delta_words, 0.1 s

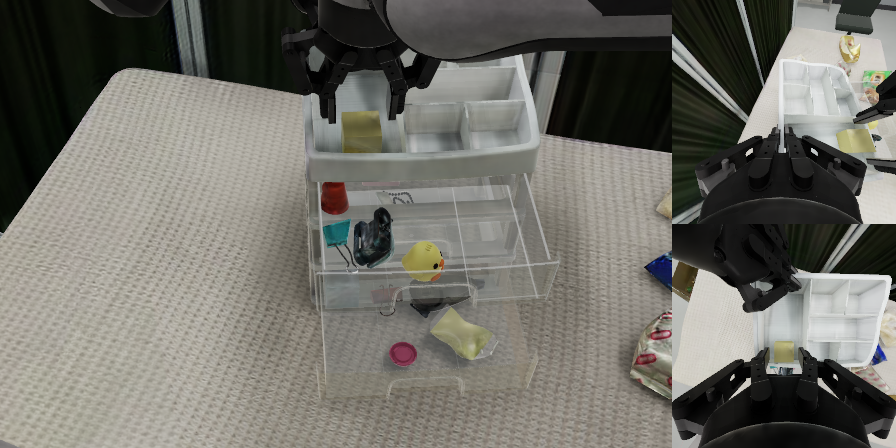R 24 518 616, 0 98 18, 100 -1 8, 45. L 27 537 736, 61 79 3, 5 0 -100, 5. Camera 769, 0 74 67, 100 0 0

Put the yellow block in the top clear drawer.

R down 7 near 1 tipaway 0 close 1 L right 0 tipaway 0 close 5
